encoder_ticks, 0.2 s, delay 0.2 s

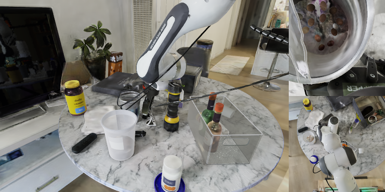R joints 26 53 -11 -97 31 157 136, 658 166 11, 13 9 -99, 58 -82 0, 69. Camera 148 597 444, 69 -57 -45, -63 -77 0
2339,2653,1920,940,2397,3839,3594,69

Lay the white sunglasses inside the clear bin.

2338,2650,1920,937,2397,3839,3587,29
